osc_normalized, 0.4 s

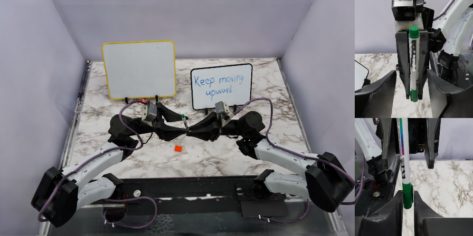R 165 -6 271, -2 99 17, 100 3 -1, 13. L 167 20 320, 2 -96 27, -100 -1 2, 43. Camera -175 50 956, 50 -1 -87, -2 -100 0

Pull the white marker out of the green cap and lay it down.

[0.000, 0.000, 0.000, 0.000, 0.000, 0.000, 1.00, 0.002, -0.001, -0.006, 0.003, 0.005, 0.002, 1.00]
